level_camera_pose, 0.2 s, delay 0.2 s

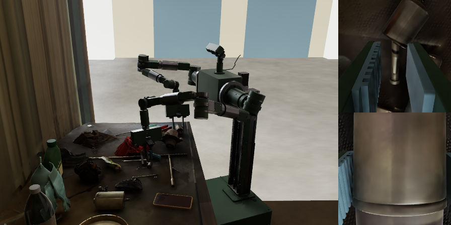R 61 783 1851, 7 91 -41, -98 -1 -17, 52. L -104 770 1433, 10 98 -19, -89 0 -46, 17. Camera 818, 0 34 94, 100 0 0
R515696713507591459402499483052 L474692608510598481411500454017

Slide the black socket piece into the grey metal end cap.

R515696713507591459402499483030 L473697610509598481411500454015
